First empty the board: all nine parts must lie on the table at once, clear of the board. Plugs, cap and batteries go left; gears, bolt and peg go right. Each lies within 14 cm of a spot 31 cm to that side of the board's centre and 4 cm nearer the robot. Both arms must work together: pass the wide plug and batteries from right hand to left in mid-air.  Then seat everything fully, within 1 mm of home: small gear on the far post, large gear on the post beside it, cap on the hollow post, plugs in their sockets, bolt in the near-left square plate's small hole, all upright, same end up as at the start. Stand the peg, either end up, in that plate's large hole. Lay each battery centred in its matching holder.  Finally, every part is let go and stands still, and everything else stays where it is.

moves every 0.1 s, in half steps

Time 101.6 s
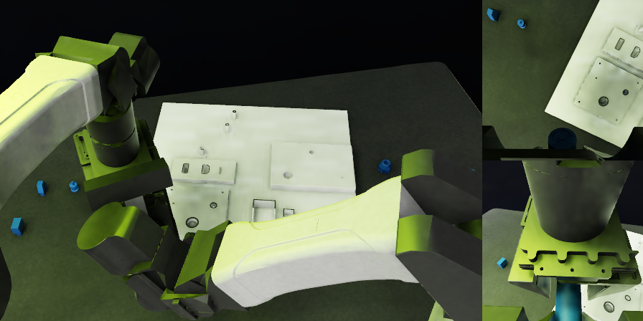C549 R459650349465537586593500538029 L457649354492598520593501536048

L500506502
L502504500
L502502498
hold
hold
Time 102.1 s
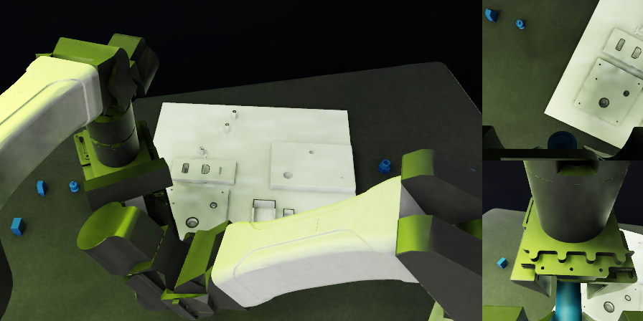C549 R459650349465537586593500538029 L457650354492598520593500536048

L500500498500500500460
L500500498500500500460
L500500498500500500465
L502498498500498500471
L502498500500498500471
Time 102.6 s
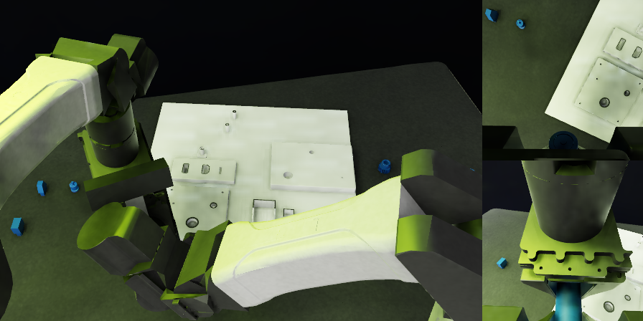C549 R459651349465537586593500537029 L456650354492598520593501536029

L502498498500500500471
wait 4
R500500500500498500519
R500498500500498502519
R500500500500500500518
hold
R504500501
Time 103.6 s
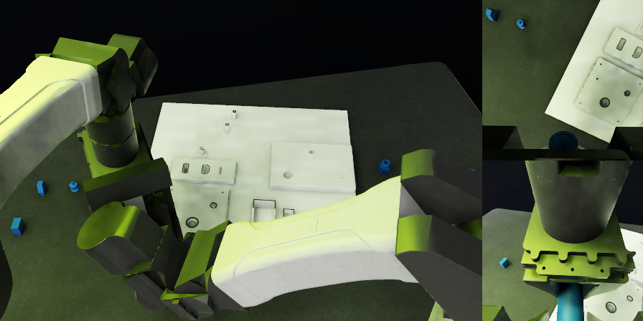C549 R458650348464537586592501538046 L456650354492598519593501536029

R504500501
R504500501
R504500501
R507496493
R511492484
R521486465
R532478453
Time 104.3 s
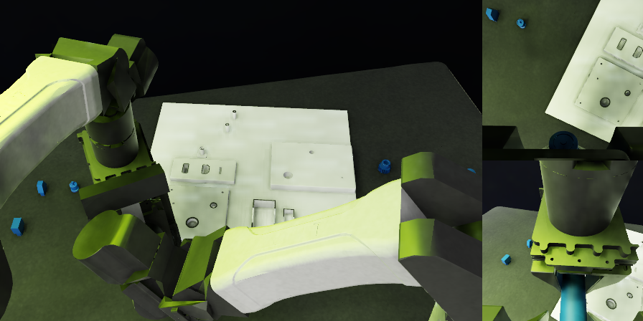C549 R458650345464537586592499539046 L456650354492598519593501536029

R560478455498508502500 L495498505
R585488460496512501500 L489496512
R588504477495514497500 L489496514
R596524497493516493500 L480492520
R598538509491518492500 L472492527
